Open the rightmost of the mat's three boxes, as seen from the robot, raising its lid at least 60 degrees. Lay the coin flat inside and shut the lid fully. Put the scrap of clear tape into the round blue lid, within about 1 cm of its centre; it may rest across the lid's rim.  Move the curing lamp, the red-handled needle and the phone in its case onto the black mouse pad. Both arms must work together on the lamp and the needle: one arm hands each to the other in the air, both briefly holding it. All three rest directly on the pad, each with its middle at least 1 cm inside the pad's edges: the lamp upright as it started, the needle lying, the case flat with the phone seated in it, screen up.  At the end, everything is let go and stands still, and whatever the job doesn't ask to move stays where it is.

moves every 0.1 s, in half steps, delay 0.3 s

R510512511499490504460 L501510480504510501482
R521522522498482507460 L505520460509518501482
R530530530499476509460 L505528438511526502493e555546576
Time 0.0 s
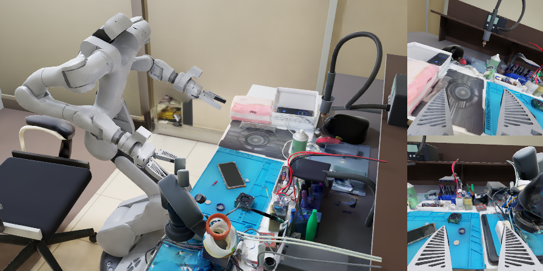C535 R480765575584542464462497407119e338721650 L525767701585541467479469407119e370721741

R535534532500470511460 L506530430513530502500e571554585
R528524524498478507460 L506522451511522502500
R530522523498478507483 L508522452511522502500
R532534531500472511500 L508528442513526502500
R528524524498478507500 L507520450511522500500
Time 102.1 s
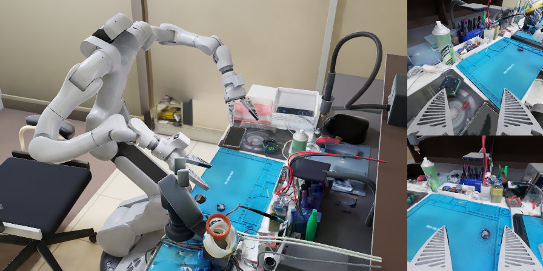C535 R509778586578562492491499400118e363744582 L552780684529570435409498458119e460703790

hold
hold
hold
hold
hold
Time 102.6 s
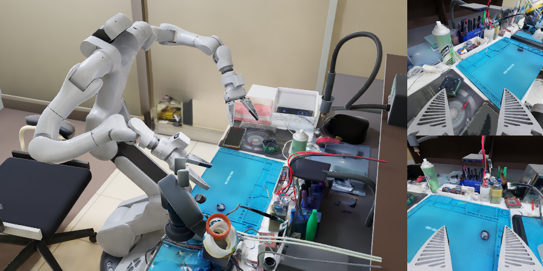C535 R509777586579561492491499400118e363744582 L552780684529570435409498458119e460703790

hold
hold
hold
hold
hold
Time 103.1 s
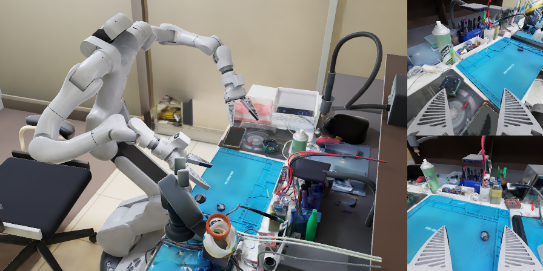C535 R509777585579561492491499400118e364744582 L552780684529570435409498458119e460703790

hold
hold
hold
hold
hold
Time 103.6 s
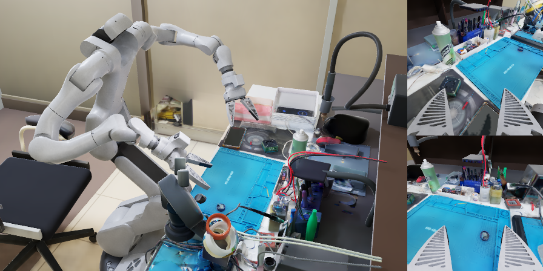C535 R509777585579561492491499400118e364744582 L552780684529570435409498458119e460703790

done
